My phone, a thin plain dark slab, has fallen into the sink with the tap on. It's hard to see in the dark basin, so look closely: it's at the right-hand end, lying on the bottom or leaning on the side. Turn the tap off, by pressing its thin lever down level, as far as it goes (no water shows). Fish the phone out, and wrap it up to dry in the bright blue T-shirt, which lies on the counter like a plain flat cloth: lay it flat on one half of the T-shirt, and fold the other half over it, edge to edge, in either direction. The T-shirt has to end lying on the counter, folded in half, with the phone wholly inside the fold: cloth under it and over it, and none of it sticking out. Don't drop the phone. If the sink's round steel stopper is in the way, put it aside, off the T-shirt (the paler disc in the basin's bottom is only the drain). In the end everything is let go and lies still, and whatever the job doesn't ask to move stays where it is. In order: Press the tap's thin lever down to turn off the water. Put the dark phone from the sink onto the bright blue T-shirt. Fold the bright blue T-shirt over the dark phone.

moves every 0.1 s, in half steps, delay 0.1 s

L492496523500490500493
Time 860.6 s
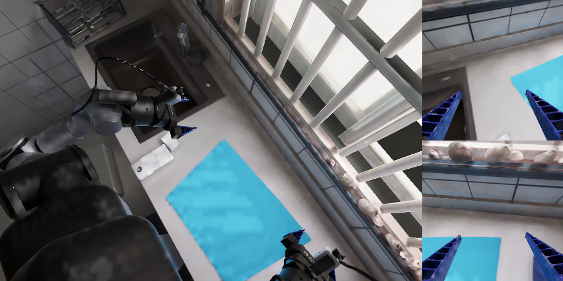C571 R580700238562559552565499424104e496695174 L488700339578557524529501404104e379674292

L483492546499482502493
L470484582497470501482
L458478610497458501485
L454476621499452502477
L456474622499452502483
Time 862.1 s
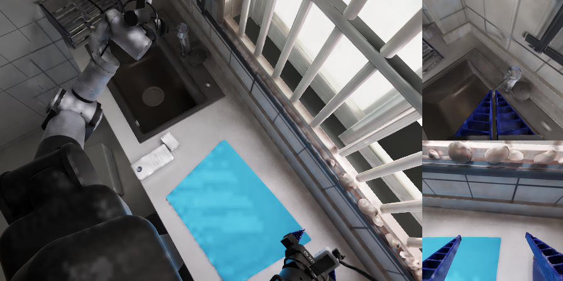C571 R580700238562559552565499424104e496695174 L455685422510563577599500487004e407667326

L484582532495488502500
L491590511
L486574497
L483554490
L490524494
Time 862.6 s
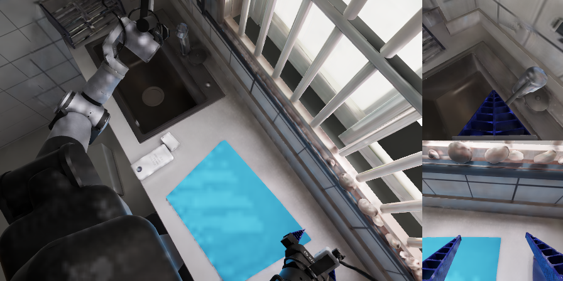C571 R580700238562559552565499424104e496695174 L451702428504564577600500495000e411670325

L496512495
hold
hold
L498506499
L497508498
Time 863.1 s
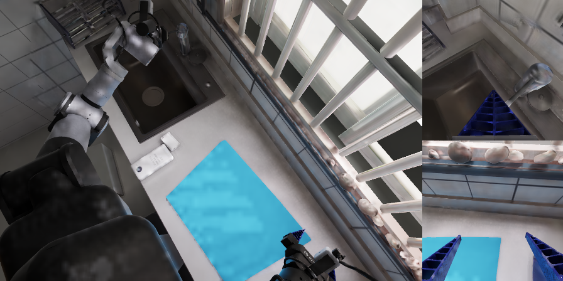C571 R580700238562559552565499424104e496695174 L450704427504564576600500495000e410671324

L496512495
L496514495
L498510496
L497510498
L497512498
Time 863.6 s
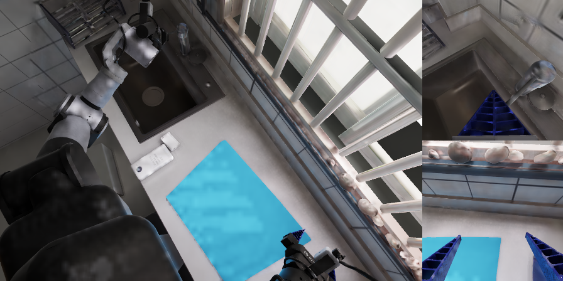C571 R580700238562559552565499424104e496695174 L450706427504564577600500495000e410671323

L495514497
L495514497
L495512497
L496512495
L496514495
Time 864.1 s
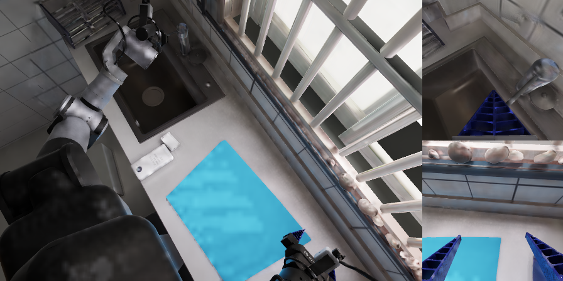C571 R580700238562559552565499424104e496695174 L449708427504564577600500495000e409672322

L498514496
L498514499
L497512498
L498512496
L498514496
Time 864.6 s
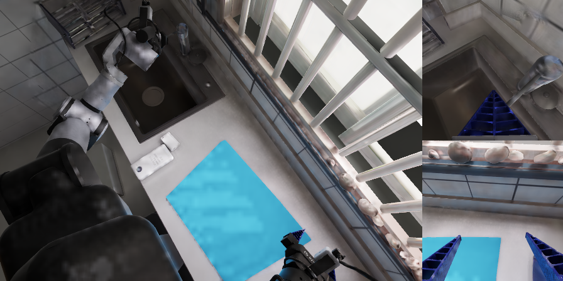C571 R580700238562559552565499424104e496695174 L449709427504564577600500495000e409673322

L498516496
L498516496
L498516496
L498516496
L498516496
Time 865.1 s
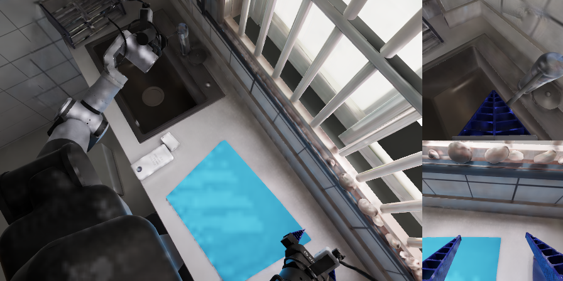C571 R580700238562559552565499424104e496695174 L448712426504564577600500495000e409674321

L498516496
L496520495
L497524494
L498526492
L497528489
